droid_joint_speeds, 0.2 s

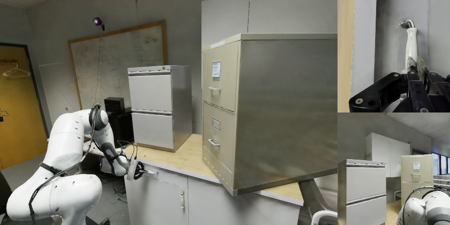R joints 44 47 -15 -110 -104 139 51, 653 202 -88, 79 -36 -50, -55 -4 -84, 13. Camera -175 -544 633, 81 53 -24, 53 -84 -5

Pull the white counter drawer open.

[0.12, -0.16, 0.02, -0.33, -0.08, -0.12, 0.21, 1.00]
